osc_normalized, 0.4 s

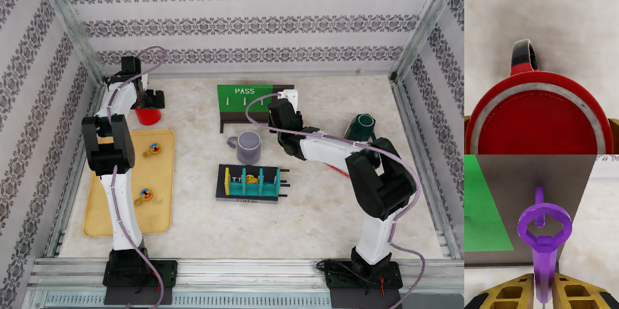R 462 -111 128, 85 -5 -52, -4 -100 2, 12. L 558 361 68, 46 8 -88, 10 -99 -4, 92. Camera -185 17 963, 51 3 -86, 1 -100 -3

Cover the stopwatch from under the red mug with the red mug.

[0.050, 0.006, -0.010, -0.010, 0.003, -0.010, 1.00, 0.000, 0.000, 0.000, 0.000, 0.000, 0.000, -1.00]
